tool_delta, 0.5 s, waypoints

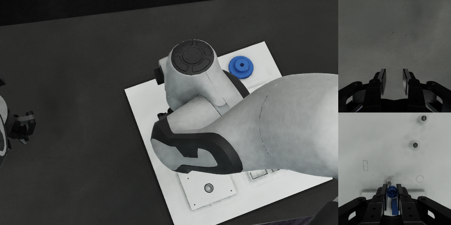R 38 949 301, 0 100 -1, 94 0 35, 13. L -309 826 221, 0 100 0, 94 0 35, 26. Camera 1007, 0 95 32, 100 0 0

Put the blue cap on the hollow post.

R504495509500502500487 L500500500500500500501
